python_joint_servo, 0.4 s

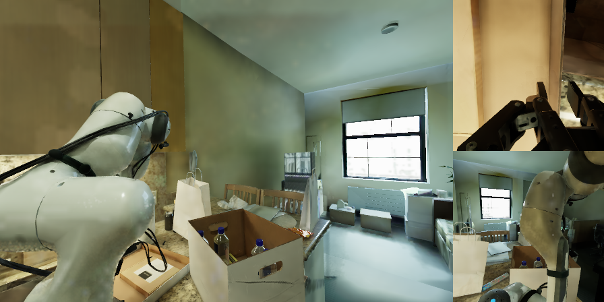R joints 38 40 19 -130 -63 165 17, 197 441 48, 4 3 -100, -99 -14 -5, 29. Camera -80 -375 574, 80 60 0, 60 -80 -2
arm.servo_j([0.662, 0.700, 0.339, -2.274, -1.103, 2.879, 0.302])
arm.gripper.move(0.029)

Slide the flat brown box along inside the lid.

arm.servo_j([0.563, 0.519, 0.432, -2.386, -0.838, 2.806, 0.422])
arm.gripper.move(0.038)
